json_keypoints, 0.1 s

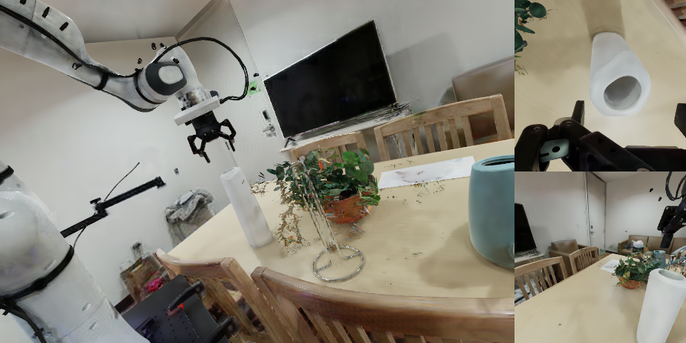R 474 200 332, 5 5 -100, -85 52 -1, 83. Camera 161 -553 418, 47 86 -21, 76 -51 -40
{"arm": {"points": [468.5, 193.5, 451.6, 517.9, 173.4, 332.5, 430.3, 226.7, 331.3]}}

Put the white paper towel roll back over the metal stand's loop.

{"arm": {"points": [474.9, 199.8, 448.6, 523.5, 179.7, 329.1, 435.7, 234.0, 328.8]}}
